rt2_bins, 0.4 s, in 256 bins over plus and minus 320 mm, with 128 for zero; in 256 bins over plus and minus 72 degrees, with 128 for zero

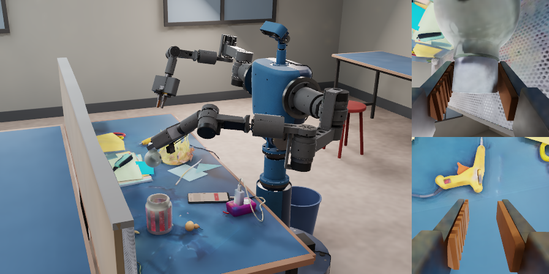R 387 -536 172, 38 28 -88, 60 -80 0, 19. L 597 174 235, 50 -65 -57, 80 60 1, 30. Camera 950 1675 828, -32 -88 -34, -94 35 0

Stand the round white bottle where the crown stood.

0 128 128 128 128 128 128 179 130 127 113 127 128 127 183
